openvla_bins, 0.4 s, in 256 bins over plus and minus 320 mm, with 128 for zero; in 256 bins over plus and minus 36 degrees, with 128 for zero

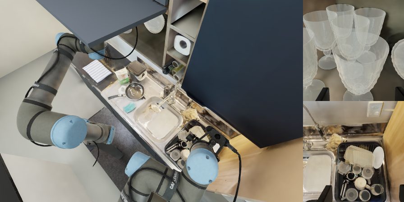R 229 192 647, 35 8 93, 70 64 -32, 88. L -177 -476 831, 27 -53 81, 95 27 -14, 88. Camera 1300, 0 -47 -88

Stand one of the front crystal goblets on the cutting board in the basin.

128 128 128 128 128 128 255 130 122 131 128 128 128 255
